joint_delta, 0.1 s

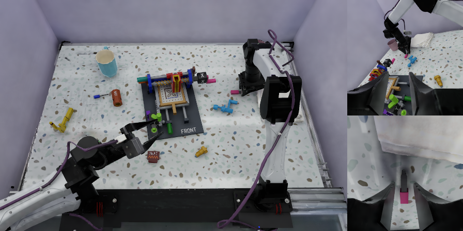R joints 1 136 115 -68 14 87, 464 -300 16, 2 -23 -97, -100 -6 -1, 36. L joints -55 33 21 20 9 24, 164 56 269, 45 -88 14, -78 -46 -42, 36. Camera -168 10 949, 48 0 -88, -1 -100 0

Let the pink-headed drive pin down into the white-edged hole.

R502498500498501500496 L500500500500500500501
